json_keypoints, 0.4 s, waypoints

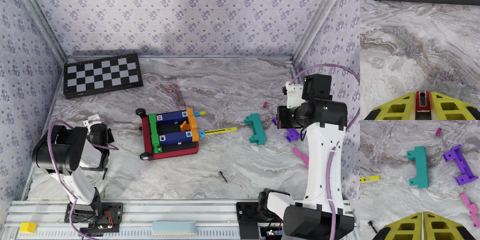R 242 -334 257, 47 2 -88, 2 -100 -1, 0. L 337 343 12, 80 33 -50, 38 -92 0, 11. Camera -170 -2 953, 50 0 -86, 0 -100 0
{"right": {"points": [185.5, -335.8, 363.0, 241.7, -323.9, 257.2, 242.0, -343.9, 257.0]}, "left": {"points": [240.7, 303.5, 72.0, 342.6, 329.0, 11.8, 330.7, 357.6, 11.9]}}

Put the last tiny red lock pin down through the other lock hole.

{"right": {"points": [185.4, -335.8, 363.1, 241.7, -323.9, 257.3, 242.0, -343.9, 257.1]}, "left": {"points": [237.2, 295.2, 125.4, 335.8, 320.1, 61.0, 328.0, 338.4, 59.1]}}
